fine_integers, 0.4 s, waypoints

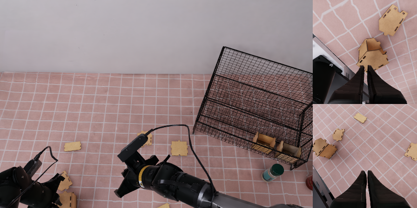R 215 88 148, 25 48 -84, 72 -67 -17, 4. L 139 291 95, -8 -19 -98, 85 -53 4, 4. Camera 18 8 939, 47 0 -88, 0 -100 1
21480,8823,14784,-25061,-10232,-6113,446,13892,29148,9476,26235,14506,-2454,413

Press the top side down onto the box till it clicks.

15018,19877,14910,-20942,-14578,-7813,326,13082,29154,9000,23449,18077,-3492,308
